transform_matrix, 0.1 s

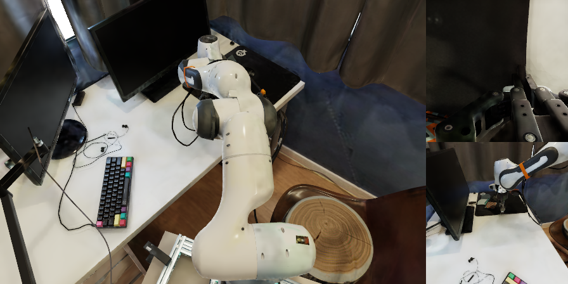R 369 -680 19, 1 0 -100, 39 92 1, 9. Camera 0 207 1044, 22 -55 -81, -93 -36 -1
matrix: -0.923 0.386 0.006 0.369 0.386 0.923 0.004 -0.680 -0.004 0.006 -1.000 0.019; gripper: 0.009

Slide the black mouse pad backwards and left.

matrix: -0.922 0.388 -0.004 0.367 0.388 0.922 0.002 -0.679 0.005 0.000 -1.000 0.023; gripper: 0.000
